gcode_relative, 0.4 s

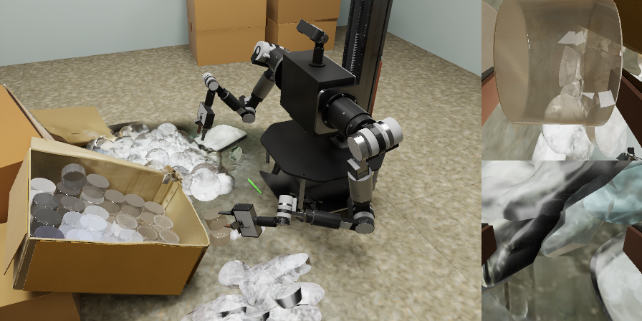R 392 -476 199, 28 0 -96, -2 -100 0, 74. L 469 146 135, 62 -70 -34, 22 -26 94, 61. Camera 881 1466 1391, -29 -77 -56, -94 35 0

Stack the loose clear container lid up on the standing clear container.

T2 G91 G1 X0.4 Y0.3 Z-5.8 A0.0 B0.0 C0.0 S49.5
